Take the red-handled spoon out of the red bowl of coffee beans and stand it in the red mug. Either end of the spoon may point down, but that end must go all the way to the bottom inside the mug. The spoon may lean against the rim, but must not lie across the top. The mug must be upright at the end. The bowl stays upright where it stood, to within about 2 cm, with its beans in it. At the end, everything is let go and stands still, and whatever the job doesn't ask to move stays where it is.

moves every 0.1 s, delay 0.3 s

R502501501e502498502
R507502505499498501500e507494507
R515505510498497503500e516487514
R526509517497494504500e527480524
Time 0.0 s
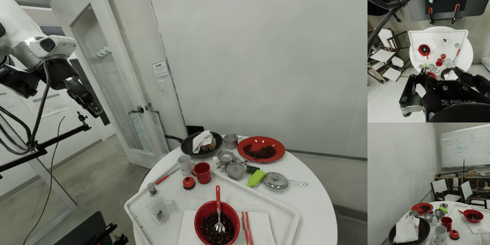C522 R430521350534594498437524574083e330472260

R539513524496492506500e540473535
R552520529495490508500e553468546
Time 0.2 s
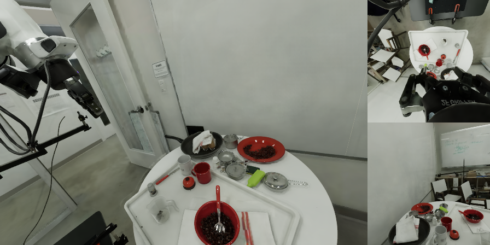C522 R430521350534594498437524573083e330471260

R564528532494489510500e565467556
R574538534493488511500e577470564
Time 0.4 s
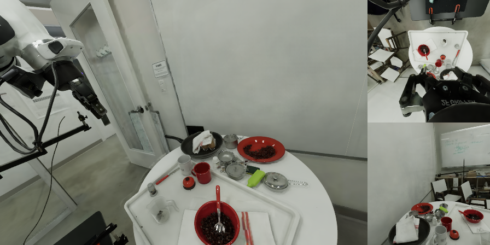C522 R432523352532595498434524571083e333469263

R582549534492487511500e587476569
R587561532492486512500e595486572
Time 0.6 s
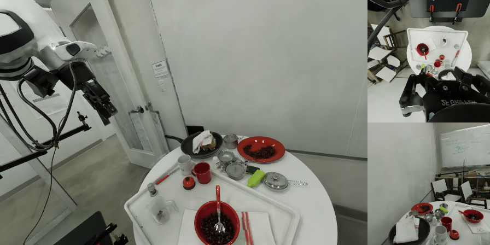C522 R437526356529596497430523568083e339465268

R590573528492486512500e601497572
R591583522492486512500e604509570
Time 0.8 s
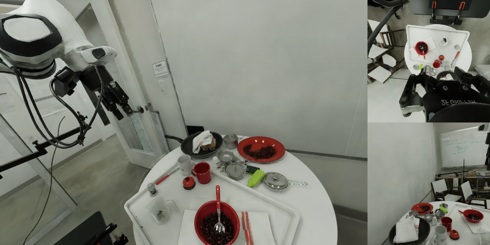C522 R446532360524597496425521563083e348461275

R590593516493487512500e604521566
R585600509493487511500e601533562
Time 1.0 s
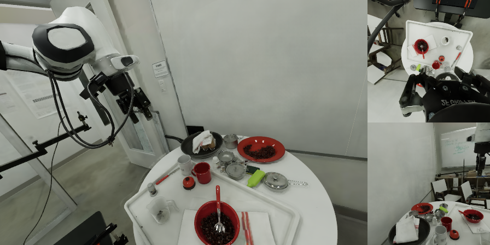C522 R457541364518598494420518558083e360459285

R578605504493487510500e596543556
R570606498494487509500e589550548
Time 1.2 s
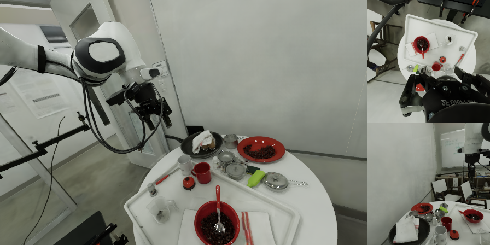C522 R468554366511599491416514552083e374459294

R562604492495488509500e580555540
R553598488495488508500e570556533
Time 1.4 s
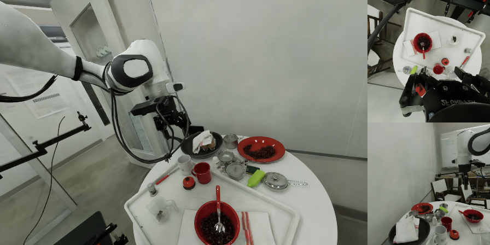C522 R479569366506599488412510547083e388463302

R545588486496489506500e559554526
R537574486497491504500e547548519
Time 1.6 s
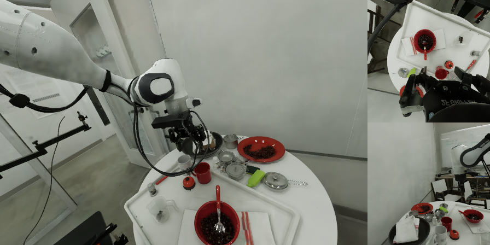C522 R486581366502599486410508543083e397468308

R529557489498492503500e535539514
R522536493498494501500e523528509
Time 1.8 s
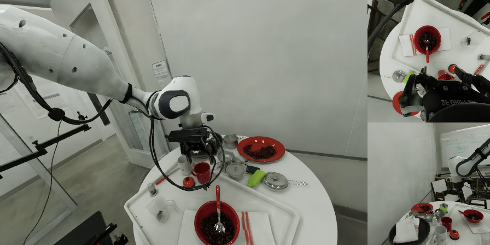C522 R493601363496598483407503537083e410477314

R517516497499496500500e513516505
R514503500500497499500
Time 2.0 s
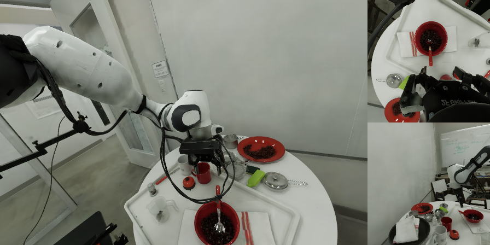C522 R496610361494598482406501534083e416483316

R511496500500497498500
R509495499
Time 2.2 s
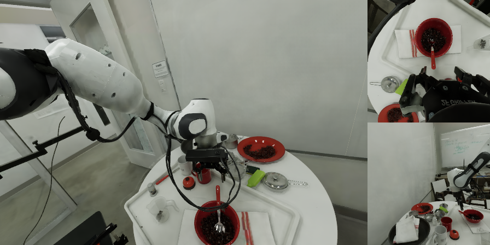C522 R499620359492598480405499532083e421488318

R507496498
R506497497
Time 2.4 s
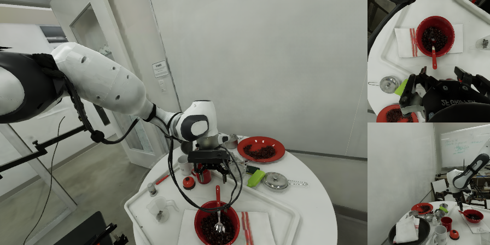C522 R500621359492598480405499531083e422490319

R505498497
R504498498
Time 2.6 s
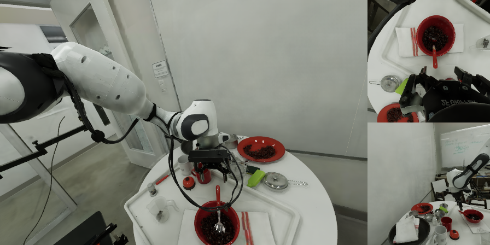C522 R500620360492598481405499531083e422490319

R502499499
hold
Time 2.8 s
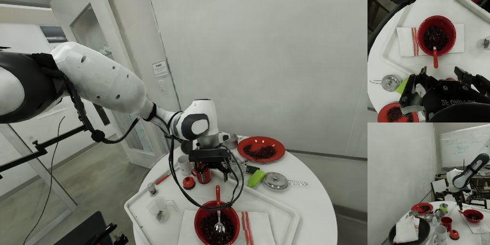C522 R501620360493598480405499530083e422490319

hold
hold
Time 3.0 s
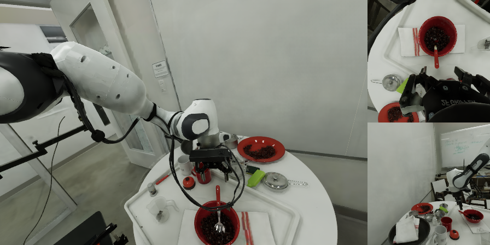C522 R502620359494598480404500529083e422490319

R500510497500500500460
R500518495500500500460
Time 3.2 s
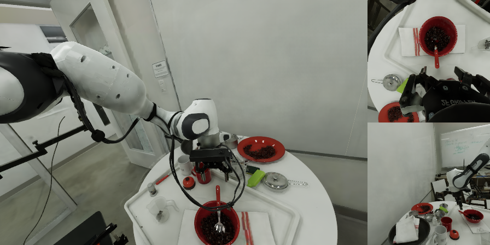C522 R502619359494598480404500529083e422490319

R500524493500500500463
R499523494500500500474
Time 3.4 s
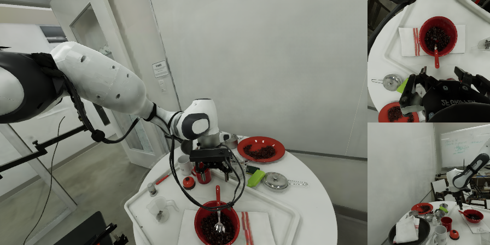C522 R502619359494598480404500529082e422490319

R498522494500500500483
R498518496500500500493
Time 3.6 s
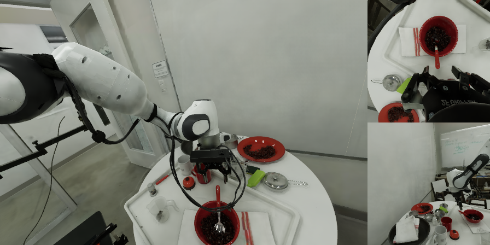C522 R502621359494598480404500529066e422491319

R497515497
R497514497
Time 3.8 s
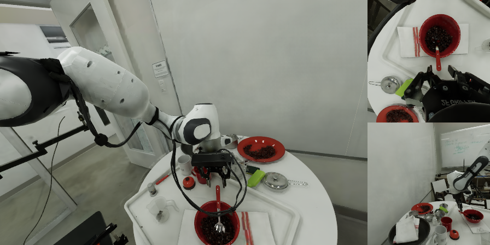C522 R502624358494598480404500529047e423492319

R497512497
R497512496
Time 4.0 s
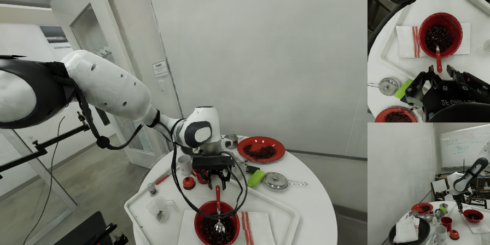C522 R502626357494598480404500529044e424493319

R497512496
R497511496
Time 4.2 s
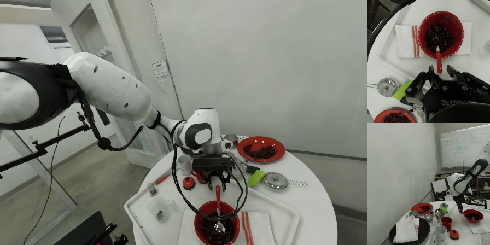C522 R502628357494598480404500528044e424494320

R497509497
R497506498
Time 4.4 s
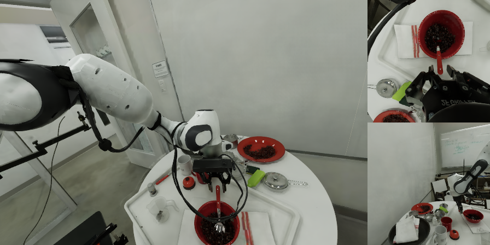C522 R502630357494598480404500528044e425495320

R497504498
R498503499
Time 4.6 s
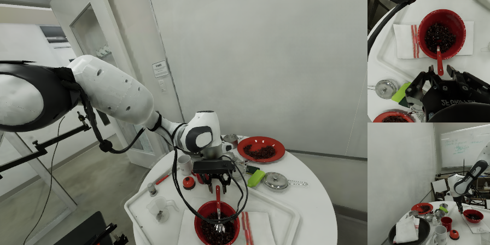C522 R502631356494598480404500528044e425495320

R498503499
R498502499
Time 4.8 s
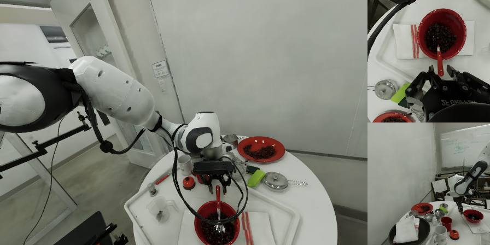C522 R502631356494598480404500528044e425495320

hold
hold
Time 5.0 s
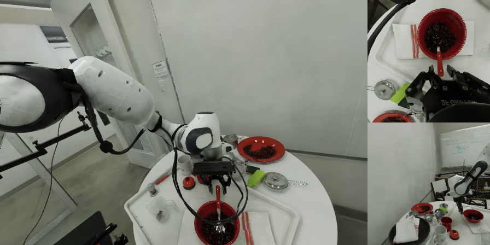C522 R502632356494598480404500528044e425495320

hold
hold
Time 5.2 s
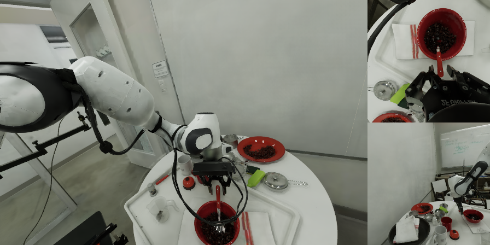C522 R502632356494598480404500528044e425495320

hold
R500499500500501500460
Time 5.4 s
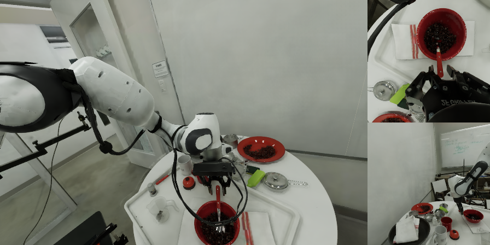C522 R502632356494598480404500528044e425495320

R500499500500501500460
R500499500500501500460
R500499500500501500469
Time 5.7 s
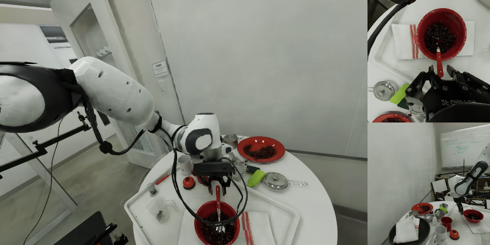C522 R502632356494598480404500528044e425495320

R500499501500500500479
R500499501500500500483
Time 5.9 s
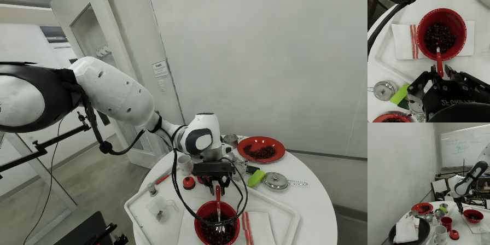C522 R502632356494598480404500528026e425495320

R500487502502500500483
R500476503504500499483
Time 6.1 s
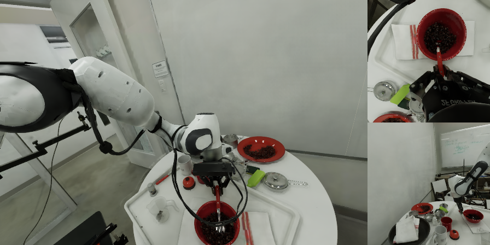C522 R502632356494598480404500529017e425495320

R500455510509500498490
R497437517513500497490
R491428529516499497490
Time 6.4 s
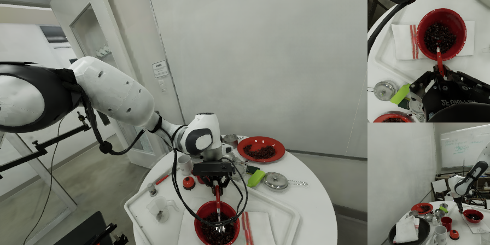C522 R502632356494598480404500529017e425495320

R486426537518499497490
R482435547518498497490
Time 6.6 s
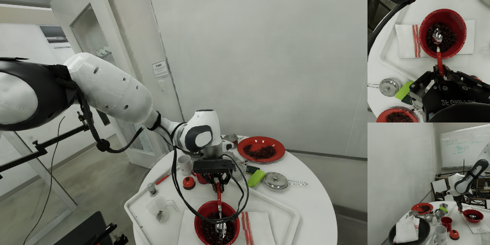C522 R504627357497598483404502529017e424493318

R480445555519498497490
R481460554517497498490
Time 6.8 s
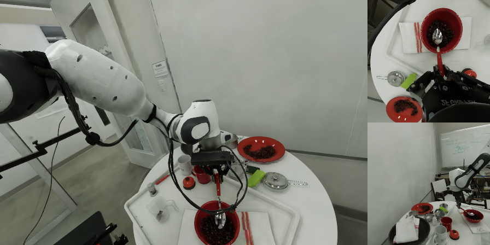C522 R505617362499599490405502530017e421487316

R484472551515498498490
R487479547513498499490
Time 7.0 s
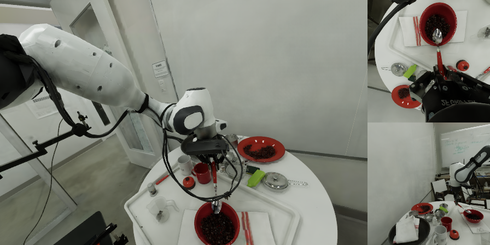C522 R504609367501600496405503531017e418483314

R491487532509498499490
R492489533509498500490
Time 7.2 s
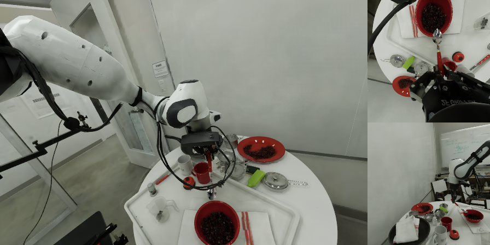C522 R502601378504600506405502530017e414480313

R493488538509498499490
R492487546510499499490
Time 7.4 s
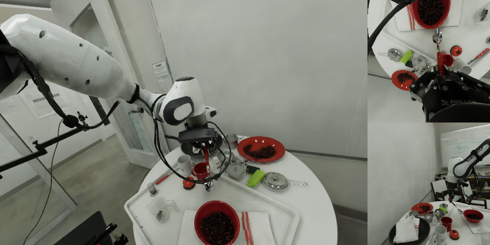C522 R500598384506599512405502530017e413479313

R494489538508498499490
R495491541508499500490
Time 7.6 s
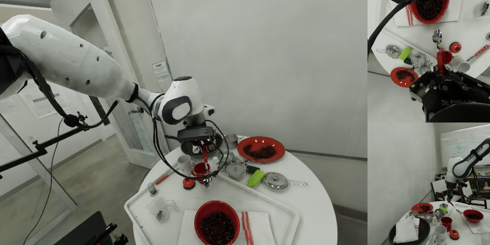C522 R500597388507599515405502530017e413479313

R496493544508500500490
R497494548509500500490
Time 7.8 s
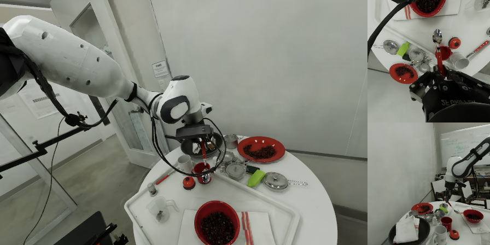C522 R499595394508598519404502529017e413479314

R498497544508500500490
R499499540507500500490
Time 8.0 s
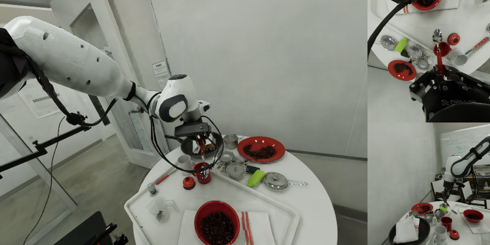C522 R498594398509597521404502528017e412479315

R500500535506500500490
R501500531506501501490
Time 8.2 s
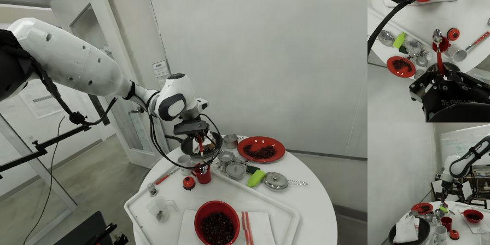C522 R497593402509597524404502528017e412479315

R500500528505501501490
R501500525505501501490
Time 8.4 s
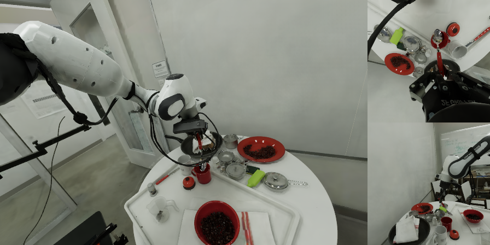C522 R496592407510596527404502528017e413480317

R501500522504500501490
R500500520504500501490
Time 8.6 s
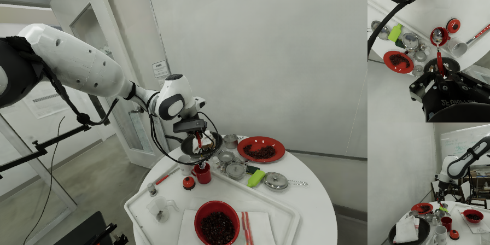C522 R496592411511595529404503528017e413481318

R500500520504500501490
R499500520504500502490
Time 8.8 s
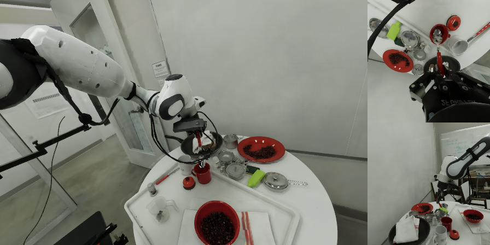C522 R496592413511595530404503528017e413482319

R499500520504501502490
R500501518503501502490
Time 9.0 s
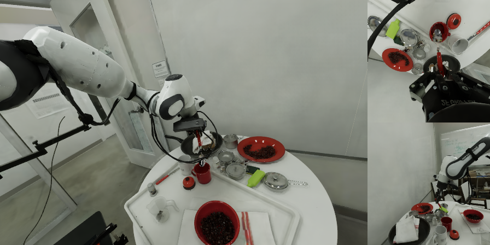C522 R496592414512595531404503528017e414482319

R500501515503501501490
R500501513
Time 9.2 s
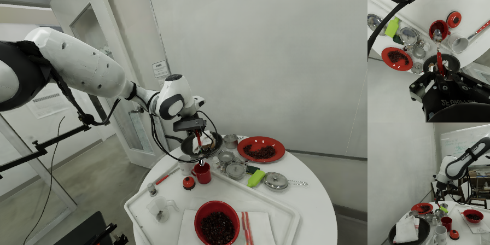C522 R496591416512594531404503528017e414483319

R500501511
R500501510
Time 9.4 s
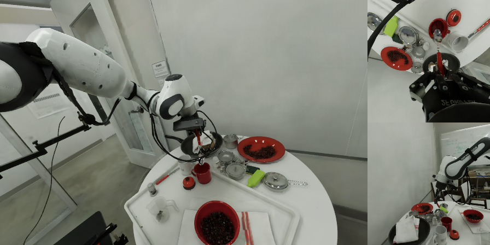C522 R496591417512594532404502528017e414483320

R500501509
R500501508
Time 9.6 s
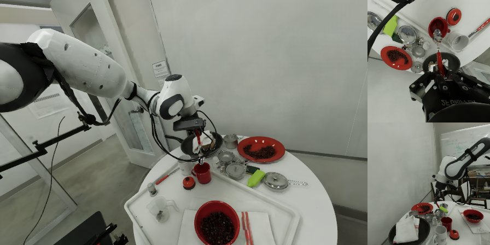C522 R496591417512594532404502528017e414483320

R501502506
R501501503
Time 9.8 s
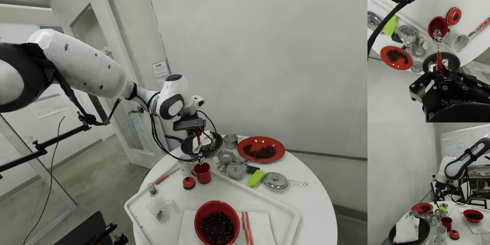C522 R496591418512594532404502529017e414483320

hold
R502500498
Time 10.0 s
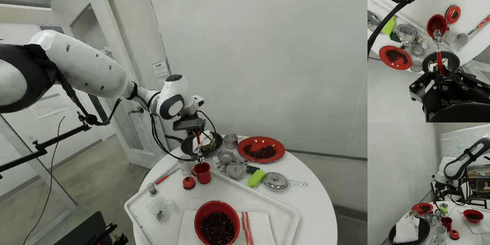C522 R496591419511594533404501529017e414484320

R501500498
R500500498
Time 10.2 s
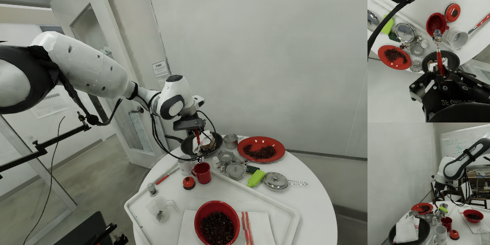C522 R496592420511593534404500530017e415484321

hold
hold
